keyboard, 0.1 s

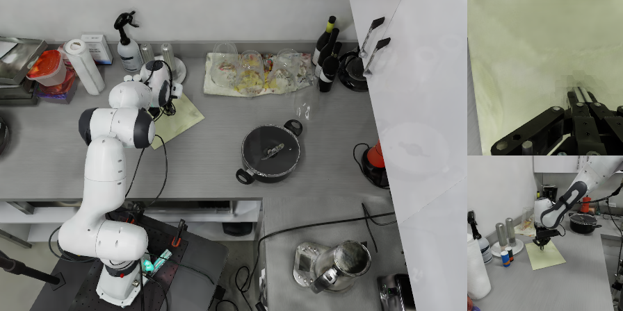R -304 1452 957, 1 100 0, -64 0 77, 0. Camera 1474, 0 89 45, 100 0 0

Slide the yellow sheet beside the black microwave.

> s1
